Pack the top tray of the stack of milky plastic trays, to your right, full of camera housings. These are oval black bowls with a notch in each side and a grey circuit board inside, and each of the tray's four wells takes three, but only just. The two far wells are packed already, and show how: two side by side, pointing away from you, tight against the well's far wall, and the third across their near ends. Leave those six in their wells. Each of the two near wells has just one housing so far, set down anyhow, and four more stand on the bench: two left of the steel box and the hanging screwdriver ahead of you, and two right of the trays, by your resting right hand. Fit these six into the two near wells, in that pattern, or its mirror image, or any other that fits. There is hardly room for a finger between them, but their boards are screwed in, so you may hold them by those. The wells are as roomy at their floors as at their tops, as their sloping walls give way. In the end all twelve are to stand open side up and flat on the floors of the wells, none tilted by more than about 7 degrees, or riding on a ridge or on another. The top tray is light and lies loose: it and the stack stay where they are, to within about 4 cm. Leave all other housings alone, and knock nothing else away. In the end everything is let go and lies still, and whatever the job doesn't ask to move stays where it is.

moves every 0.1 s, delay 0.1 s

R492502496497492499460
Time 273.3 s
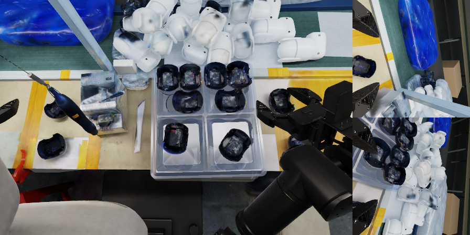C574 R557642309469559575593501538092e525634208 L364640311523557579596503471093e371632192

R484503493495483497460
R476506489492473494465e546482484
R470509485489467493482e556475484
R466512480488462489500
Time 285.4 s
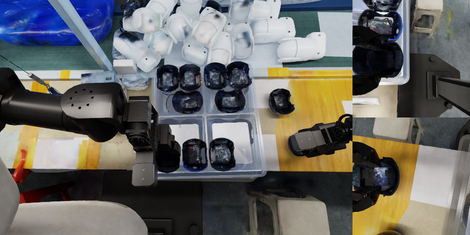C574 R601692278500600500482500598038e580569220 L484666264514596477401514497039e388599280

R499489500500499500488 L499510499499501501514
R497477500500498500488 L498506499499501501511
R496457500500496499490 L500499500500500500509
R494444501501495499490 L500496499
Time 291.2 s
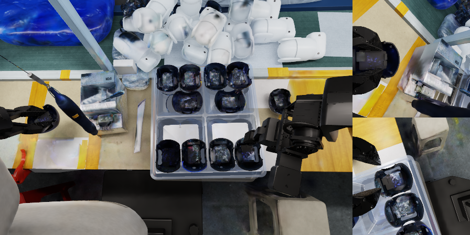C574 R553655274497600496410500545048e578546215 L382666292549582530551501414038e315559217

R521503522496542503500 L520486430499523500490e504461483
R523502523496542503500e500503505 L534488441499521500490e503476497
R521503521497541504500 L549488451499521500490
R522503522498541504500 L565488472499519499490
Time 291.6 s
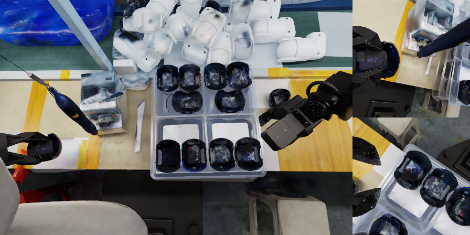C574 R562656285489599495454499589048e579548216 L395662268555583513522501403038e316554215

R521502522498541505500 L572490487500516499490
R520502523499541505500 L578488496501515497490
R520501524500542505500 L579488497501514497490
R519501525501542505500 L579488497502515497490
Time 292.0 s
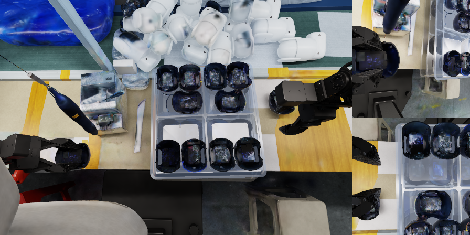C574 R570657294481598503514500599048e579551217 L422660265555583500503499400038e320576231

R520500526502541505500 L579487496502515497490
R519503526503541505500 L578489501501512498490e569569563
R520506527504541504500 L577491507500509498490e578554557
R518519526504541504500 L574493518500502497490
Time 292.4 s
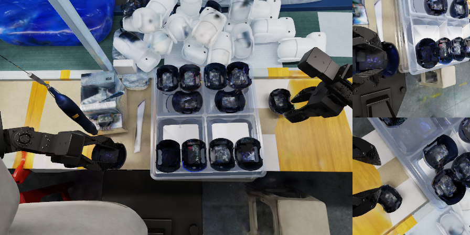C574 R579659304482597518569499572048e580557219 L452657266556582492486500401038e342602254

R518529528505541504500 L568497528500497499490
R517540524504539503500 L565500532500494499490
R517544523504537502500 L566499535500492499490
R511535516503526502500 L560501533500492500490
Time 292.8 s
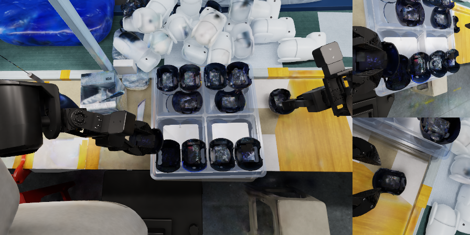C574 R588673315494595532598498522048e579569224 L478657279557582497494500400038e370612267

R508524510502517502500 L556500532500493499490
R505511506501509501500 L540501523500495500490e537491512
R500504502500503501500 L528501515500496500490e524489511
L514500509
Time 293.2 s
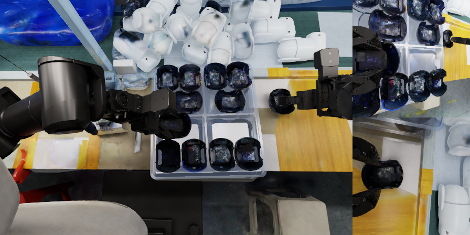C574 R590680317498594533600499507048e578576227 L495657289557582502502500400038e387612271

L505500503
hold
hold
hold
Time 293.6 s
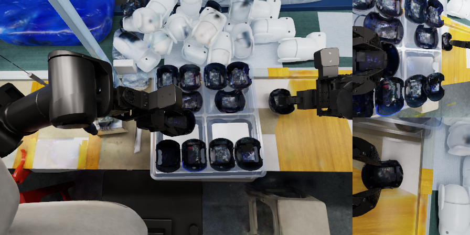C574 R589679317498594534600500507048e577577228 L497657290557582502503501400038e390611272

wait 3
R498511504500496500500 L501500499
R496522509500493500500 L502501498
R495525506500495500500 L501507497
R497520503 L500512497e493494505
R501517501 L499516497e491492506
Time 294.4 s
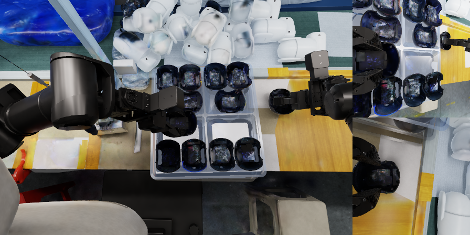C574 R588687320496594534599500514048e575582230 L498659288558581501502500400038e389610273

R500517499 L495517503
R500510499500499500476 L496518501
R501504499500499500476 L497517502
R501502499500500500481 L497516501e494495504
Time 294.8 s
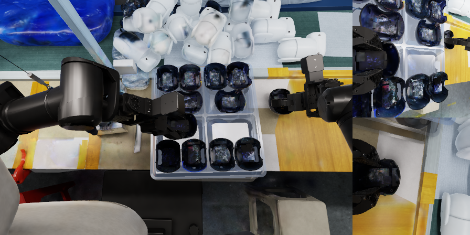C574 R588691320495594534599500514038e574585231 L498665289558581502503501400038e387609274

R500502499500500500488 L497513501e495494505
R499490498500499499488 L496508503500500501514
R497478497499497499488 L497504502500500501512
R496456498500496500490 L499500502500500500510
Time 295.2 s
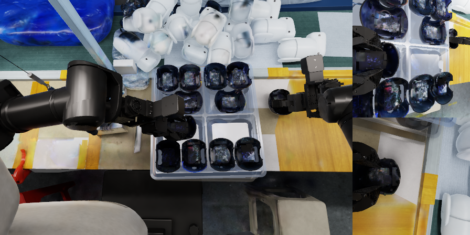C574 R587688319495594533599500516038e576581229 L498668289558582502502500400046e386608275

R495442500501495500490 L499497501
R489435497502489499490 L498486501
R480436494501484500490 L498475501e501486510
R465452484501473500490 L489466491501504500500e490480513
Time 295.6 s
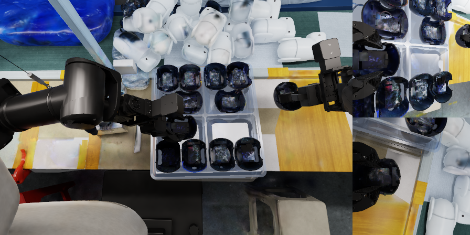C574 R582665316489594532595501530038e579567224 L497663288558582501503499400048e384606276

R454467479501464499490 L477464481502508500500
R445489467499459499490 L461478470501512500522
R443500467499458499490e498472493 L453490463501515500522
R444506464498458499490 L443499465501517501517e441473498
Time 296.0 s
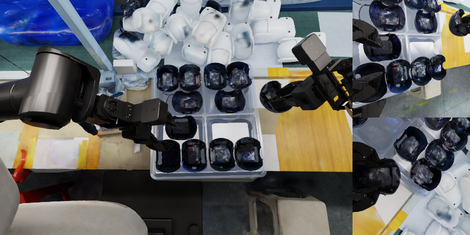C574 R561655307474594524565499576038e580554218 L485653276557581492486500401064e372598278

R443506465498458499490 L440499468501518501506e437468492
R448504469499461500490 L438501479501516501500
R452502474500464500490 L441502483500515501500
R465502482500474500490 L453503490501510502500
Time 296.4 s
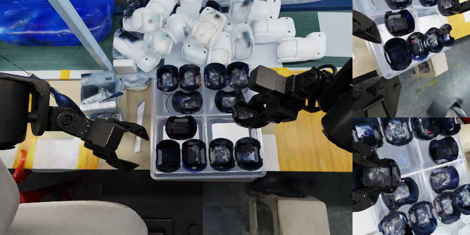C574 R540657294467594505512500599038e579552219 L462652265554581478461500408070e351587274

R473501487500483501490 L468502493500506501500
R488500494500492500490 L485501496500503500500
R494499498 L493502500
hold
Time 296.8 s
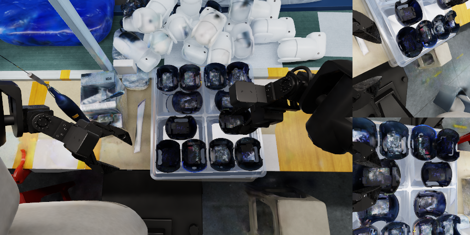C574 R534657291466594499498500600038e580554220 L455653263552582475456500410070e342582269

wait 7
R500501500
R501502500
R501507499
R501512499
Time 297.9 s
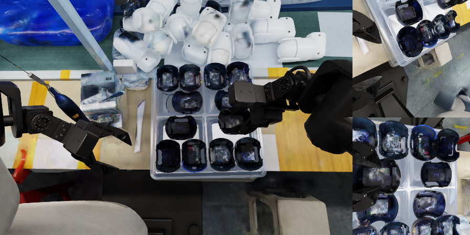C574 R534658291466594499497500600038e580556220 L454653263552582475457501410070e342582269

R500515498
R501515497
R501516499
R501516501
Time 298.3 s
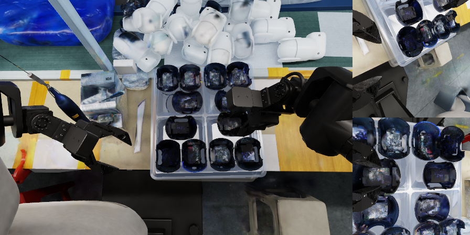C574 R534664290466594499497500600038e580559220 L454653263552582475457501410070e342582269

R500514501
R502511501
R502506501500500500514
R502503501500500500512
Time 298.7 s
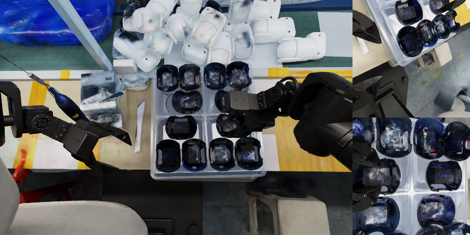C574 R533668290466594499497500600038e580562221 L454653263552582475457501410070e342582269

R501499501501500500510
R501496500
R501482499
R501470500
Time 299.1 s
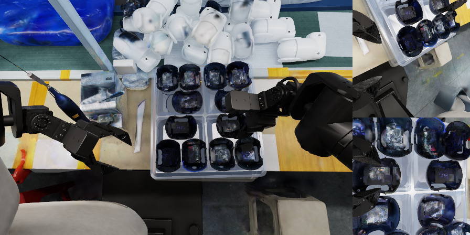C574 R533666290465594499497500600048e580559220 L454653263552582475457501410070e342582269

R521460504
R541456504
R560465506500502498521
R565474506500502498521
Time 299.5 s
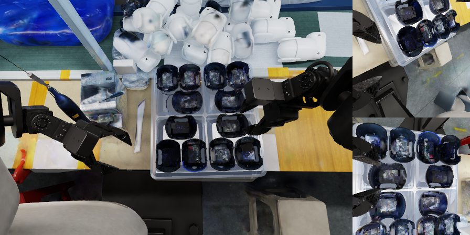C574 R546650291465594499495500600053e579548218 L454653263552582475457501410070e342582269

R551484505500502499516
R537489504500502499506
R517495502
R506499502
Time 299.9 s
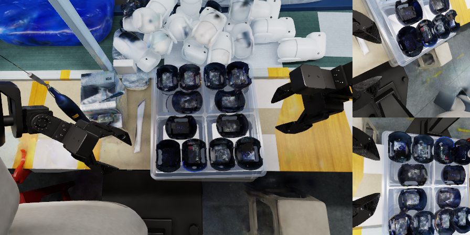C574 R561645293466594499497500600069e578546217 L454653263552582475457501410070e342582269

hold
hold
hold
hold
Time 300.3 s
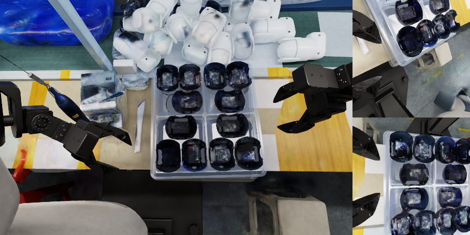C574 R561645293466594499497500600069e578546217 L454653263552582475457501410070e342582269

hold
hold
hold
hold
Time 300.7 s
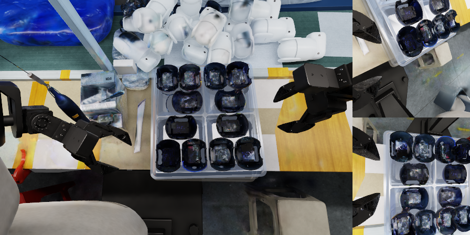C574 R561645293466594499497500600069e578546217 L454653263552582475457501410070e342582269

hold
hold
hold
hold
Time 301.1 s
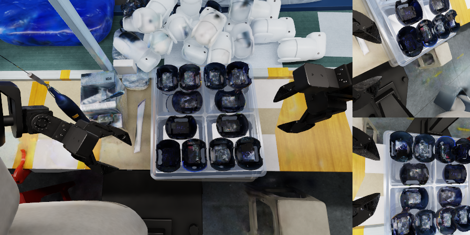C574 R561645293466594499497500600069e578546217 L454653263552582475457501410070e342582269

hold
hold
hold
hold
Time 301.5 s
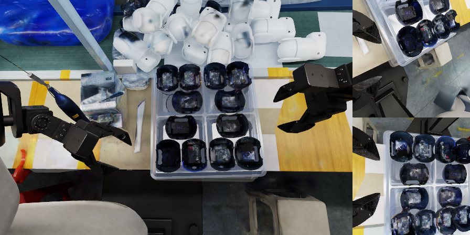C574 R561645293466594499497500600069e578546217 L454653263552582475457501410070e342582269

done
